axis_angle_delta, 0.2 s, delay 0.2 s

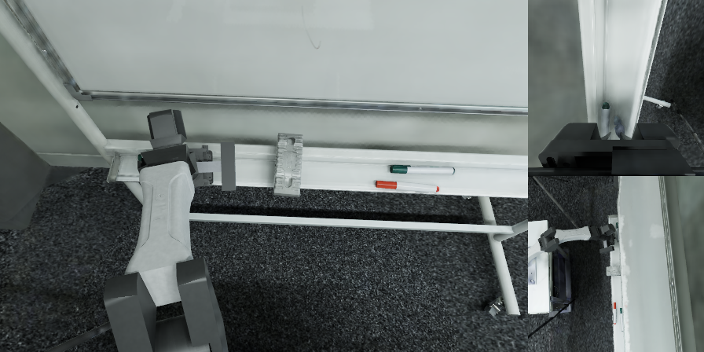R 590 166 38, 47 2 -88, -88 -3 -47, 16. Camera 240 -28 695, 45 -1 -89, 0 -100 1

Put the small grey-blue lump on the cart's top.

position: 0.0 0.3 -0.9; rotation: -0.20 0.93 0.31 1.6; gripper: 1.6
